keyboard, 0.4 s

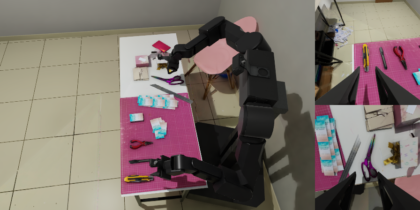R 79 1097 961, -25 97 3, 10 0 100, 51. L -24 1081 307, -73 68 2, 3 -1 100, 37. Camera 1223, 0 85 53, 100 0 0

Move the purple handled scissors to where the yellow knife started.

R> d1 w1
